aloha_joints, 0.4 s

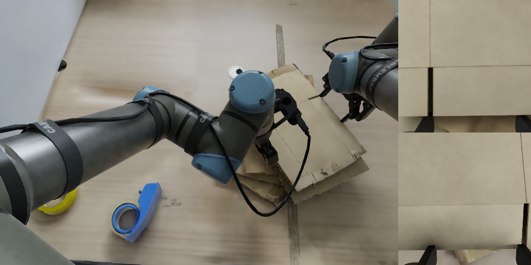R joints -78 -110 -104 -61 102 -113, 547 -271 86, -14 22 -97, 84 55 0, 87. L joints -115 -104 -120 -35 84 31, 417 -72 87, 14 -22 -97, -84 -55 0, 88. Camera 91 37 796, 43 6 -90, 12 -99 -1
[-2.008, -1.807, -2.090, -0.606, 1.463, 0.533, 1.00, -1.370, -1.926, -1.823, -1.066, 1.780, -1.968, 0.99]

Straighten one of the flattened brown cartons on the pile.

[-2.002, -1.816, -2.074, -0.614, 1.451, 0.564, 1.00, -1.377, -1.927, -1.826, -1.063, 1.786, -1.951, 1.00]
